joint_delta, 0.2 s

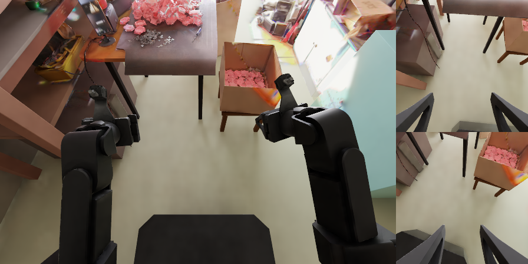R joints -1 10 7 -122 -16 6 79, 489 -159 526, 63 23 -75, 34 -94 0, 45. L joints -6 -4 2 123 2 5 -70, 481 237 515, 73 6 -68, 9 -100 0, 75. Torso joints 119. Base. Camera 218 25 921, 50 0 -86, 0 -100 0

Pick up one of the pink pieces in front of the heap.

R500500500500500500500501 L500500500500500500500501 B510502500
